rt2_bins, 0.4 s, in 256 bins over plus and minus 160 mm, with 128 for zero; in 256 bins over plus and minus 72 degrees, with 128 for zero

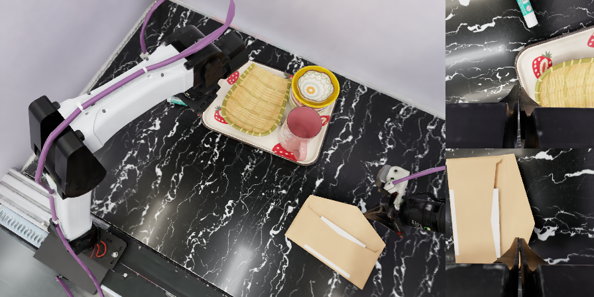R 369 -271 84, -4 66 -75, 98 -12 -15, 0. L 401 204 142, 15 39 -91, 98 -19 9, 0. Camera 148 1 766, 28 15 -95, 47 -88 0

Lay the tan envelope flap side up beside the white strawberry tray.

0 128 128 128 128 128 128 255 138 157 100 125 135 145 255
